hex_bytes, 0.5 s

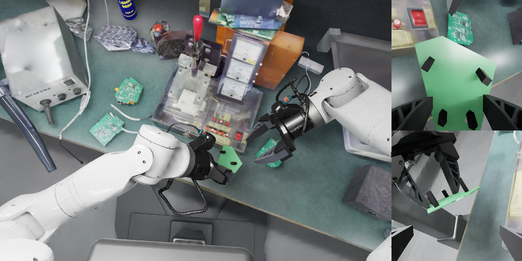R 157 733 166, -79 44 -43, -7 63 77, 89. L 72 745 115, 62 79 0, 66 -52 -54, 59. Camera 884, 0 96 29, 100 0 0

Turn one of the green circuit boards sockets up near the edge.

6DE8D37947785885E60007A678D8EDA1B6EC833818
